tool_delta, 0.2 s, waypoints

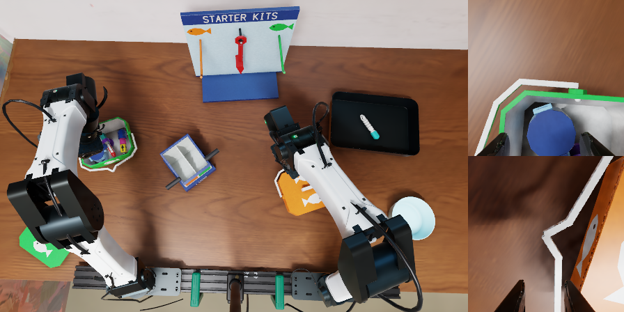R 156 785 188, 17 98 12, 54 1 -84, 20. L -424 765 216, -45 87 -20, -41 0 91, 41. Camera 874, 0 97 25, 100 0 0

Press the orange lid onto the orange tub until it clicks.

R497508517498500500499 L537470497497491518489
